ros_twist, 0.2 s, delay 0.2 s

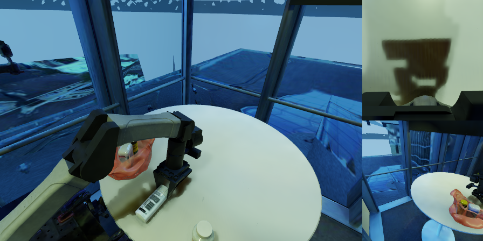R 408 -80 27, -17 -2 -99, 7 -100 1, 40. Camera 151 -358 553, 65 54 -54, 65 -76 4

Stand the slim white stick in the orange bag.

twist: {linear: {x: -0.024, y: 0.012, z: 0.102}, angular: {x: 0.10, y: -0.43, z: 0.34}}
gripper: {position: 0.000}
